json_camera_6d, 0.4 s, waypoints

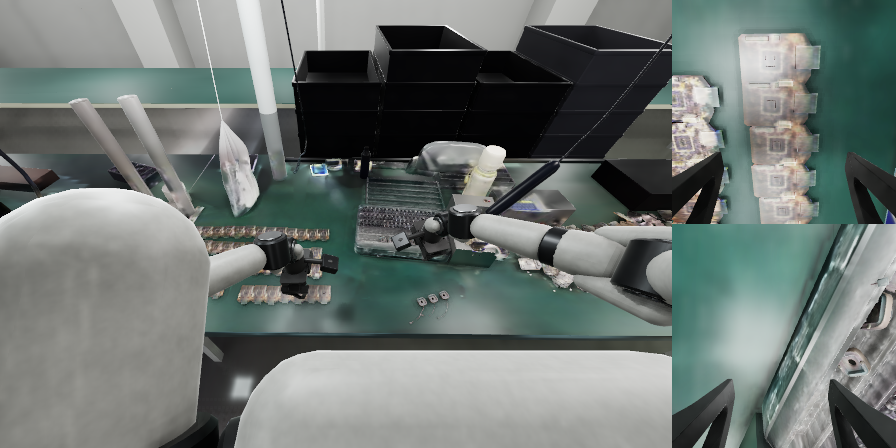R 262 80 773, 1 56 83, -24 -80 55, 57. L -92 166 707, 12 69 71, -4 72 -69, 76. Base. Camera 694, 0 -69 -72
{"right": {"position": [0.262, 0.080, 0.773], "rotation": [-0.971, 0.202, -0.126, -0.238, -0.802, 0.548], "gripper": 0.057}, "left": {"position": [-0.092, 0.166, 0.707], "rotation": [0.992, -0.055, -0.118, -0.042, 0.720, -0.692], "gripper": 0.076}, "base": [0.000, 0.000, 0.000]}

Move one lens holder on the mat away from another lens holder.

{"right": {"position": [0.272, 0.112, 0.745], "rotation": [-0.957, 0.227, -0.179, -0.289, -0.743, 0.603], "gripper": 0.057}, "left": {"position": [-0.065, 0.174, 0.711], "rotation": [0.996, -0.016, -0.088, -0.049, 0.720, -0.692], "gripper": 0.076}, "base": [0.000, 0.000, -0.001]}
